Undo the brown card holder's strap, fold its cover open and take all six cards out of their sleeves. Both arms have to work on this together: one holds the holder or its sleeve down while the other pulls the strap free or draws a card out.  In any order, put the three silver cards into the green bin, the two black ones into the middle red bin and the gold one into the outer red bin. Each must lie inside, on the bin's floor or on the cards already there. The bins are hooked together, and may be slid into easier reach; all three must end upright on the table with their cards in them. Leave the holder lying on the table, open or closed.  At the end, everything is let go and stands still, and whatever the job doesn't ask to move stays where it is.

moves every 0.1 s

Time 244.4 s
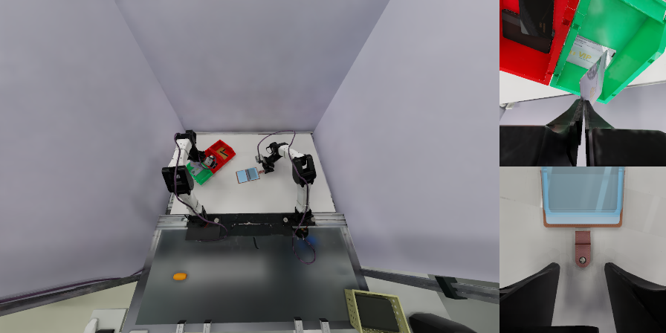C560 R527733378439578483475501597053 L409707379501600505472505404003

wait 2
R499504500499500500500 L501515501
R498507500 L501530501
R498509500498500500500 L501538501
R497514500497500499500 L501543502
R497518501496500499500 L500542507504500500498
R496522501495499499500 L500539508505500500498
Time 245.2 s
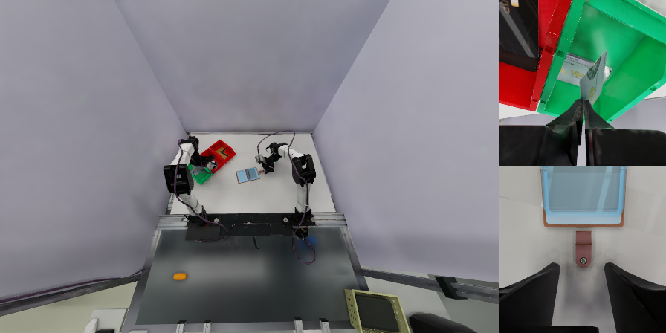C560 R527734378440578482475503597053 L409721376502600502472502404003

R496524502495499498500 L500534508504500500498
R496517503497499499500 L500521509505500500498
R495509505 L500512508504500500498
R495503506 L500506505503500500514
R495503506 L500504503502500500514
